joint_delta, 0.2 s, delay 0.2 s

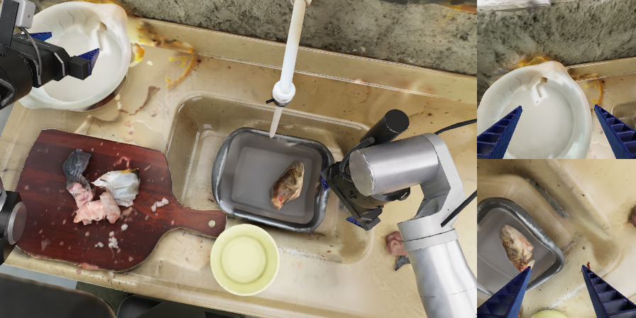R joints -49 -78 34 -94 -87 92 -21, 357 -366 163, 0 1 -100, -68 -74 0, 74. L joints -43 20 12 -119 21 100 83, 535 213 307, 80 -15 -59, -16 -99 3, 103. Camera 198 -178 962, 26 4 -97, 20 -98 1

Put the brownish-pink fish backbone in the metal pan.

R634327440554373428604501
